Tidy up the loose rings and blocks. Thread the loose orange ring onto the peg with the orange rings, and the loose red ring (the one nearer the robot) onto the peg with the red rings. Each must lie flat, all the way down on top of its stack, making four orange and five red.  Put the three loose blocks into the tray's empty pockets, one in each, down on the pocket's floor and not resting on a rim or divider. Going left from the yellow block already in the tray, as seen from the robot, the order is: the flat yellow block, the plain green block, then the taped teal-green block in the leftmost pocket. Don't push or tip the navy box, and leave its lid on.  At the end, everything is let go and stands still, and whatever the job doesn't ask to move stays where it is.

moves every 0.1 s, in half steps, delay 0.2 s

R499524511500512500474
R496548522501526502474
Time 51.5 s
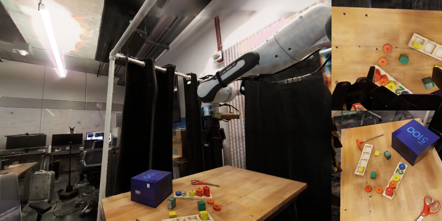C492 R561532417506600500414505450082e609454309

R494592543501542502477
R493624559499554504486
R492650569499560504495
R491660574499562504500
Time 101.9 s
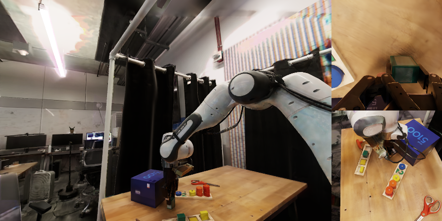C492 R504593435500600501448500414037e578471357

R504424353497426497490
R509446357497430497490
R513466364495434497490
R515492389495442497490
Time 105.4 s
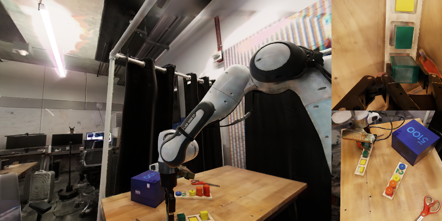C492 R502592402501600500514500401037e583462343

R501516502
R501512502
R501512502
R501512502
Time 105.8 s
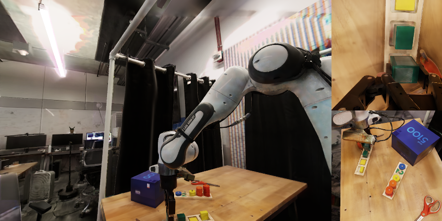C492 R502593401501600499514499401037e582463344

R501510502
R502508501
R503504503
R503502503
hold
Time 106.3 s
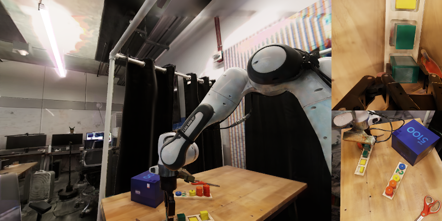C492 R502594401500600499514499401037e582463344

hold
hold
hold
hold
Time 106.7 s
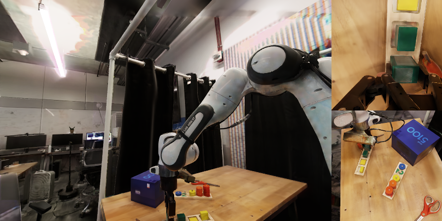C492 R502594402500600500514500401037e582463344

R499498498498500501518
R499498498498500501518
R499498498498500501518
R499498498498500501511
hold
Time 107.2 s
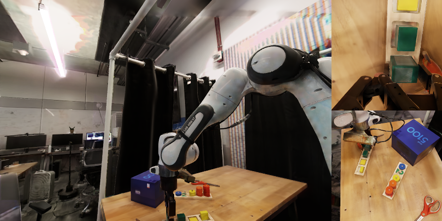C492 R502594402500600500514500401052e582463344

hold
hold
hold
hold
hold
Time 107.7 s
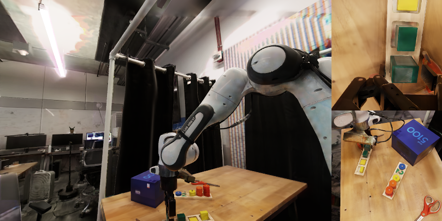C492 R502594402500600500514500401055e582463344

hold
hold
hold
hold
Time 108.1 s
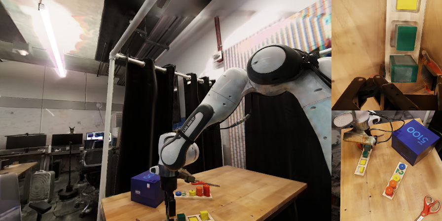C492 R502594402500600499514499401055e582463344

R501470502
R501442502
R502398501501500498527
R504364499501500498527
R505358496501500498524
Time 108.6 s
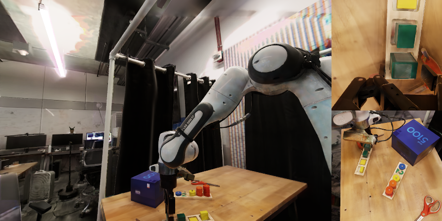C492 R501589402499600499514499401057e583462342

R506366492502500499516
R507400489501500498508
R508428491
R504462493
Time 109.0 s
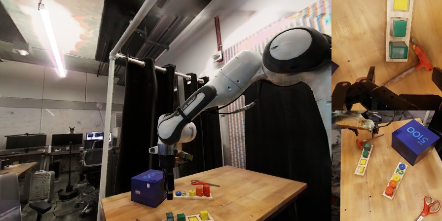C492 R501569403499600500514500401082e587458334

R503484495
R501498496
R501502496
hold
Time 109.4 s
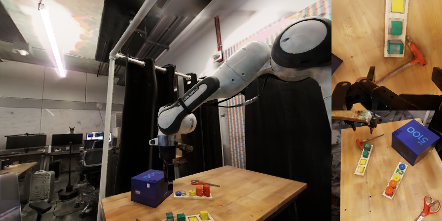C492 R502564402500600501514501401082e589457330

hold
hold
hold
hold
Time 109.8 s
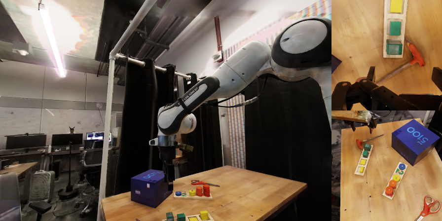C492 R502564401500600500514500401082e589457330

hold
hold
hold
hold
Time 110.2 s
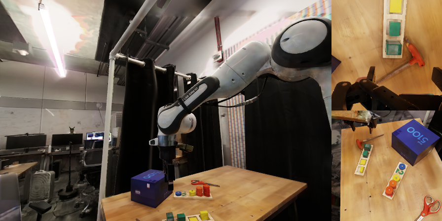C492 R502564402501600500514500401082e589457330

hold
hold
hold
hold
hold
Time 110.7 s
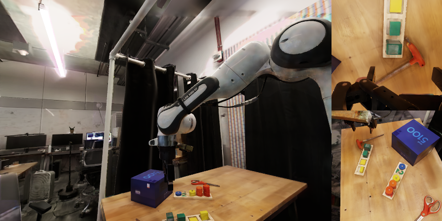C492 R502564402501600499514499401082e589457331

hold
hold
hold
hold
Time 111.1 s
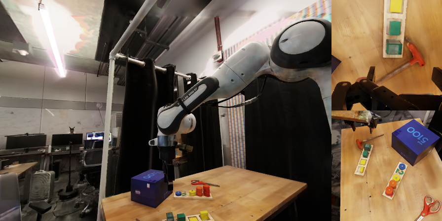C492 R502564402500600499514499401082e589457331

hold
hold
hold
hold
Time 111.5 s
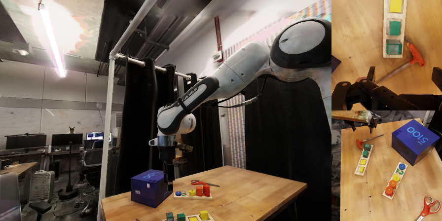C492 R502564402500600499514499401082e589457331

hold
hold
hold
hold
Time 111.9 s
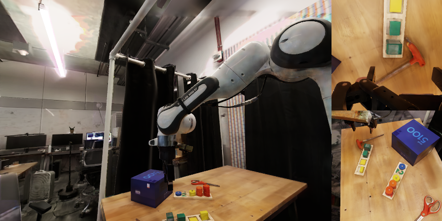C492 R502564402500600499514499401082e589457331

done
